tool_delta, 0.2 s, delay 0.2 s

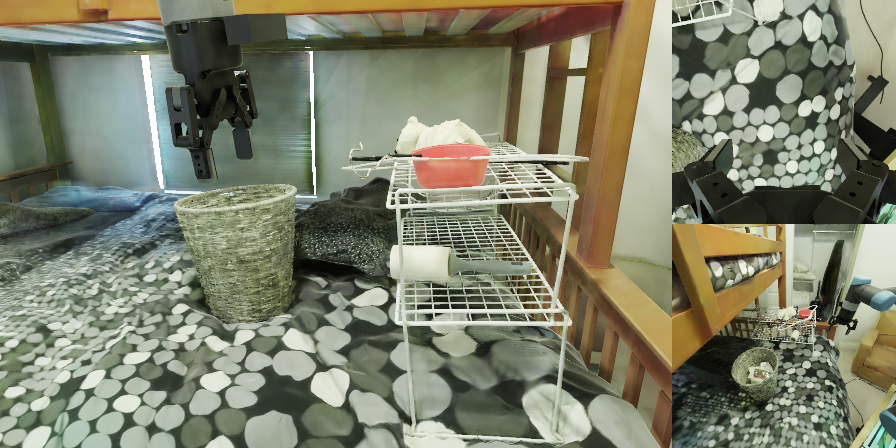R -129 95 537, 8 99 10, -28 12 -95, 85. Camera 511, 0 30 95, 100 1 0

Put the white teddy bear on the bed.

R546385471513505524500
